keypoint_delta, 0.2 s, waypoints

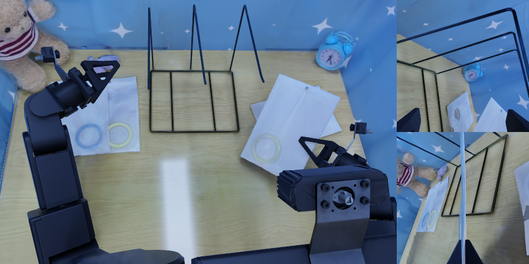R 325 676 289, -73 24 64, 52 80 29, 1. L -143 588 405, 68 17 72, 40 -90 -17, 65. Camera 810, 8 91 41, 100 -9 0

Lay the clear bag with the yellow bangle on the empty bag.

R502508506519506518513501511 L487516507499526508470520507
